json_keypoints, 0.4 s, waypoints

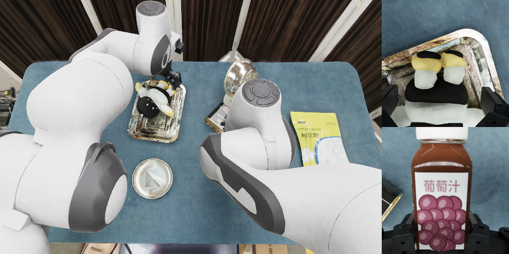R 456 -133 146, 0 0 -100, -100 2 0, 45. L 706 105 93, -2 1 -100, -47 -88 0, 85. Camera 228 -14 854, 37 1 -93, 5 -100 1
{"right": {"points": [455.7, -133.3, 266.4, 488.5, -134.0, 146.4, 423.0, -132.9, 146.4]}, "left": {"points": [708.0, 104.6, 212.6, 681.5, 58.9, 92.8, 730.5, 151.7, 92.5]}}

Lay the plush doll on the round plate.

{"right": {"points": [456.1, -133.6, 266.4, 468.7, -134.0, 146.4, 443.0, -133.6, 146.4]}, "left": {"points": [715.8, 103.9, 156.7, 691.5, 57.4, 36.7, 740.7, 150.1, 36.7]}}
